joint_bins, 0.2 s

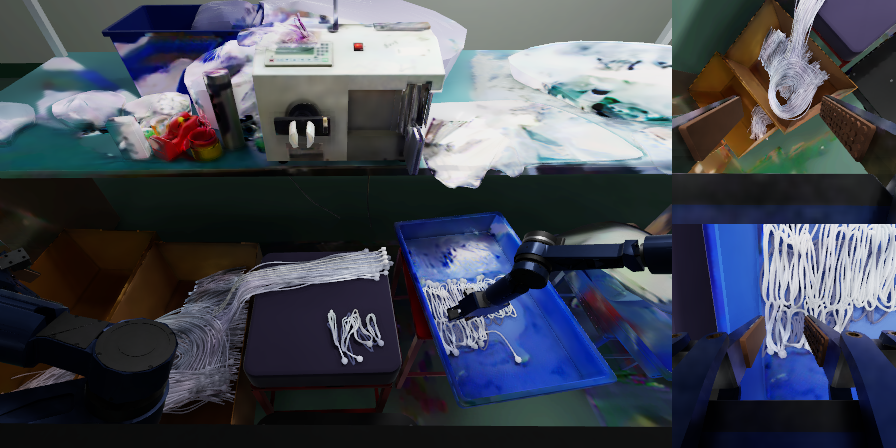R joints -38 50 -76 67 34 49, 447 -341 -184, 22 9 -97, 15 -99 -5, 41. L joints 25 137 146 45 -108 -61, 324 527 146, 30 0 -95, -64 -75 -20, 75. Torso joints 60. Base. Camera 21 1 651, 69 0 -73, 0 -100 0

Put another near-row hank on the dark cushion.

101 115 143 129 101 107 143 128 128 128 128 128 128 254 128 128 128 128
